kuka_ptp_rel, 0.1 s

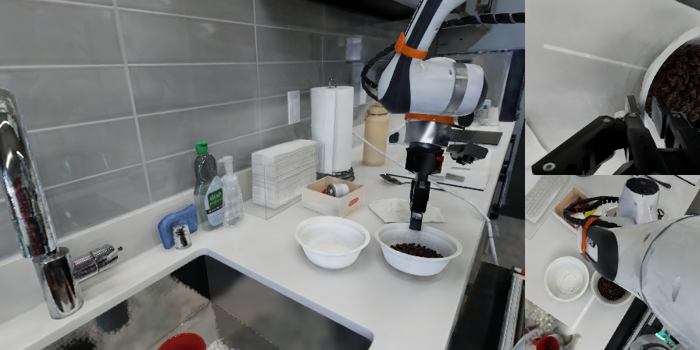R joints -3 0 -39 -155 15 138 -73, 260 -200 56, -9 30 -95, -28 91 32, 17. Camera 100 450 385, 65 -69 -32, -74 -67 -5

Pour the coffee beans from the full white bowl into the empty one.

PTP_REL {A1 0.31, A2 0.78, A3 0.12, A4 -0.21, A5 1.27, A6 0.64, A7 -0.87}
GRIP(13.1)
